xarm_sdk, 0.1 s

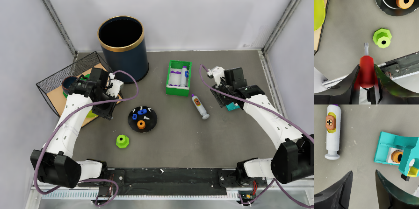R 326 -235 151, 58 13 -80, 49 -84 22, 40. L 222 265 188, 25 -10 -96, -41 -91 -1, 22. Camera -157 31 965, 48 3 -87, 1 -100 -3
right.set_servo_cartesian([325.7, -234.9, 150.6, 164.7, -33.4, 39.0])
right.set_gripper_position(387)
left.set_servo_cartesian([222.5, 264.8, 187.9, -179.6, -15.5, -24.6])
left.set_gripper_position(212)

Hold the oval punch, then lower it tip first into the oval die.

right.set_servo_cartesian([331.5, -210.7, 133.4, 157.1, -36.2, 40.6])
right.set_gripper_position(394)
left.set_gripper_position(0)
